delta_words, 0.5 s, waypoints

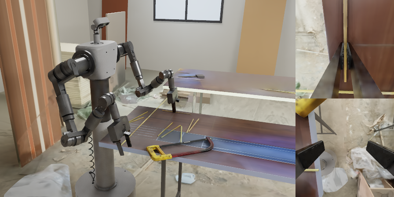R -127 808 1366, 25 96 -11, -35 -1 -94, 94. L 215 851 2044, 13 99 -5, -33 -1 -94, 6. Camera 867, 0 34 94, 100 0 0

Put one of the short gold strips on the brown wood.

L left 2 up 23 near 12 ccw 4 open 18
